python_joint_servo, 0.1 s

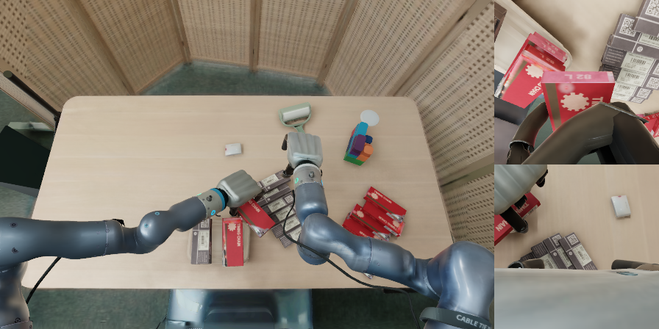R joints 56 -91 55 -102 7 79 -96, 490 -120 225, 2 47 -88, 100 -6 -1, 70, tips -21 85 127, -37 142 137, -41 83 88, -49 72 69, -62 80 53. L joints -72 -81 -25 -93 0 21 73, 380 -19 154, -40 -25 -88, 66 -74 -10, 55, tips 16 85 124, 31 131 140, 31 77 82, 45 70 68, 61 81 61. Camera 223 -27 897, 36 1 -93, 2 -100 0
right.servo_j([0.969, -1.588, 0.953, -1.776, 0.121, 1.373, -1.682])
right.gripper.move(0.070)
right.move_thumb(-0.021, 0.085, 0.127)
right.move_index(-0.037, 0.142, 0.137)
right.move_middle(-0.041, 0.083, 0.088)
right.move_ring(-0.049, 0.072, 0.069)
right.move_little(-0.062, 0.080, 0.053)
left.servo_j([-1.252, -1.414, -0.431, -1.631, 0.003, 0.373, 1.272])
left.gripper.move(0.055)
left.move_thumb(0.016, 0.085, 0.124)
left.move_index(0.031, 0.131, 0.140)
left.move_middle(0.031, 0.077, 0.082)
left.move_ring(0.045, 0.070, 0.068)
left.move_little(0.061, 0.081, 0.061)

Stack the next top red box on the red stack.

right.servo_j([0.926, -1.602, 0.874, -1.474, 0.178, 0.912, -1.789])
right.gripper.move(0.078)
right.move_thumb(-0.021, 0.086, 0.126)
right.move_index(-0.037, 0.142, 0.138)
left.servo_j([-1.159, -1.389, -0.470, -1.529, 0.160, 0.004, 1.357])
left.gripper.move(0.028)
